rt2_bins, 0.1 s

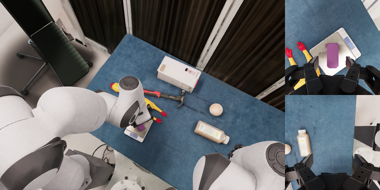R 329 -245 310, -2 -2 -100, -100 -4 2, 85. L 347 123 80, -10 -17 -98, -87 50 0, 58. Camera 161 -19 1092, 28 18 -94, 55 -84 0

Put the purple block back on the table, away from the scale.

0 128 128 128 128 128 128 0 128 128 128 128 128 128 82
